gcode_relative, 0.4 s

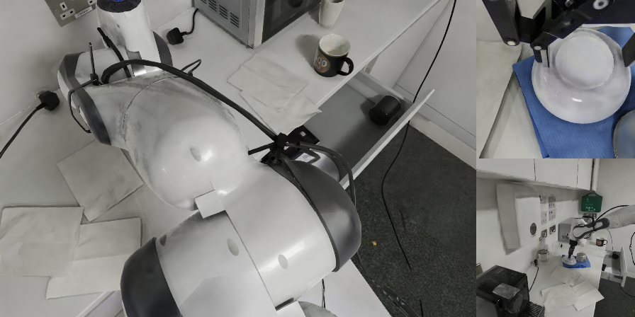R 708 10 72, 10 10 -99, 34 -94 -6, 80. Camera 173 38 741, 40 -23 -89, -49 -87 0

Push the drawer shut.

G91 G1 X-24.4 Y-23.3 Z41.9 A0.0 B0.0 C0.0 S80.5
